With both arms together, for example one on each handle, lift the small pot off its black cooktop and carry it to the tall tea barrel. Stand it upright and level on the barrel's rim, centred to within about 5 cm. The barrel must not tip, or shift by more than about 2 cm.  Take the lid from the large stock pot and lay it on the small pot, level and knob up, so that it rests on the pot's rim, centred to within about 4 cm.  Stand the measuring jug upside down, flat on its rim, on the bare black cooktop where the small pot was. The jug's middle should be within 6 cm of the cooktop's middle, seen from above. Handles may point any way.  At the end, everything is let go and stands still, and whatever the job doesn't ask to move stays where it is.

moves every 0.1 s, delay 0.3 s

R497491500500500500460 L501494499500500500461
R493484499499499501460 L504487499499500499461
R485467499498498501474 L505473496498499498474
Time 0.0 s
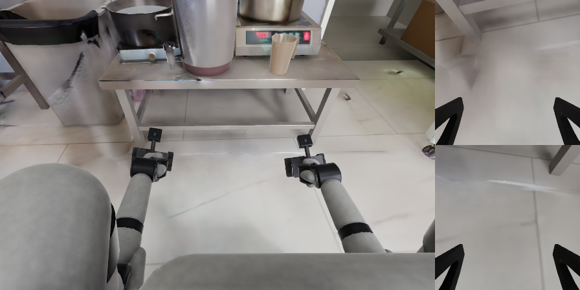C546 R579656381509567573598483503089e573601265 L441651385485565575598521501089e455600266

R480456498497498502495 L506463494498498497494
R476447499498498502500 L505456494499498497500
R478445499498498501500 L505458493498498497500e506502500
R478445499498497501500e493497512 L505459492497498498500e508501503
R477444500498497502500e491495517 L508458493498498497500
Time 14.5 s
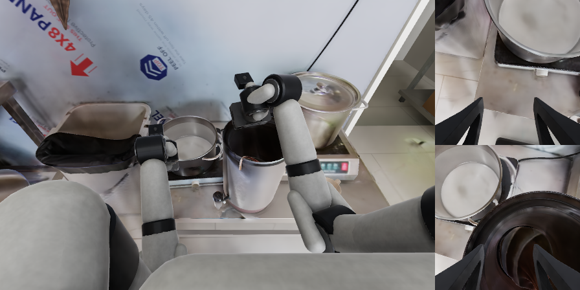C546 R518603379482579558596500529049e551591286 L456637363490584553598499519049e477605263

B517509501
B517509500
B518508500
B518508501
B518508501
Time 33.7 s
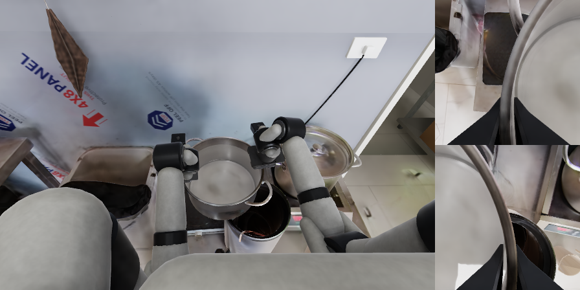C546 R535639364493594533598501520010e557597277 L472641355496589546600500509011e479606258

B490483500
B490483500
B490483500
B490483500
B490484500
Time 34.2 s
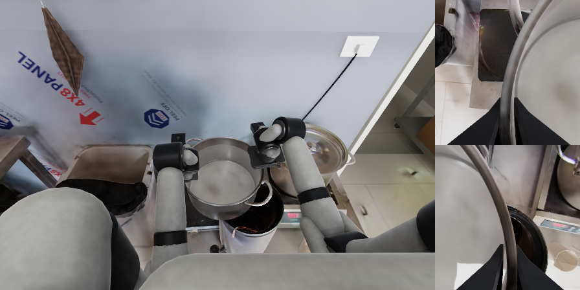C546 R535639364493594533598501520010e557597277 L472641355496589546600500509011e479606258

B490484500
B490484500
B490483500
B490483500
B490483500
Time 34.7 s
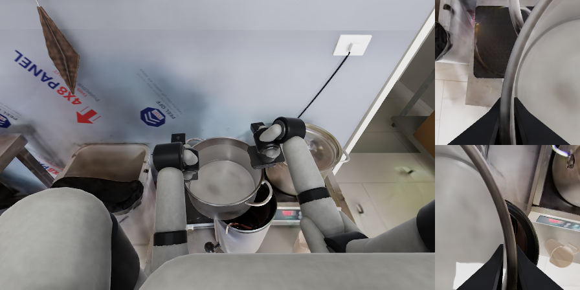C546 R535639364493594533598501520010e557597277 L472641355496589546600500509011e479606258

B490483500
B490484500
B490484500
B490484500
B490483500
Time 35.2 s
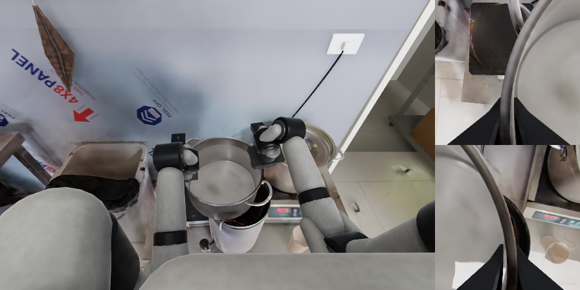C546 R535639364493594533598501520010e557597277 L472641355496589546600500509011e479606258

B490483500
B490483500
B490483499
B490483499
B490483500
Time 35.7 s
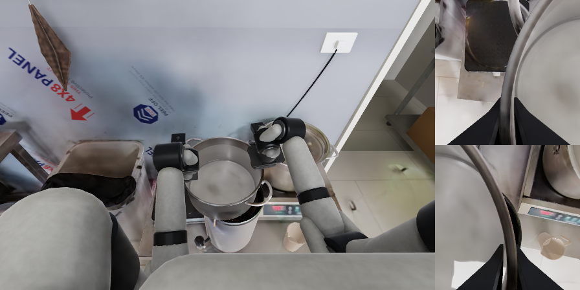C546 R535639364493594533598501520010e557597277 L472641355496589546600500509011e479606258

B490484500
B492488500
B495492500
B497496500
hold
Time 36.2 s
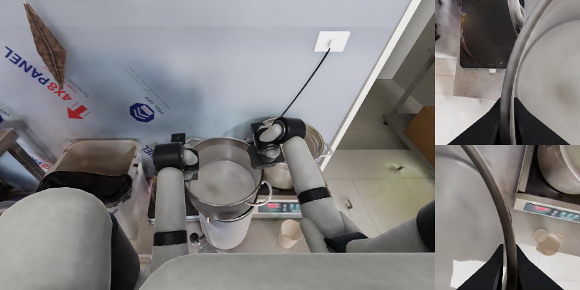C546 R535639364493594533598501520010e557597277 L472641355496589546600500509011e478606258

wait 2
R503503502 L503503501
R506506503 L506506503
R506505505 L505507503
R503504506 L502506502
R500503508503500501490 L500506501
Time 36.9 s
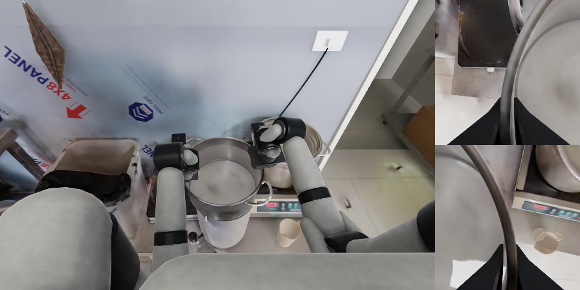C546 R536640364493594532598500520010e558597277 L473641355497589546600499509010e479606258

R500504508504500501490e495501497 L500508501e509499497
R499502508504501501490e493502497 L500508500e510499497
R498501506503501501490 L499508498
R498498507503501501490e497499500 L499506498e499500497
R496499508504500501490 L499507498
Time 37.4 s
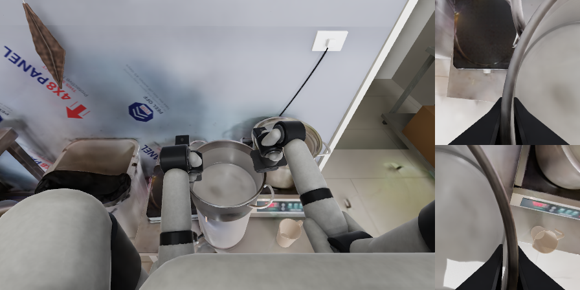C546 R538645364493595530598500521011e559597277 L475644357497588547600499508010e481606258

R496498508504500501534 L498505499500500501536
R496498508504500502534 L497504498499500501536
R495497508503500502528 L497505496498500501529
R495497507503500501508 L498509492497500501509
R496497508504500501500 L498511490497500501500
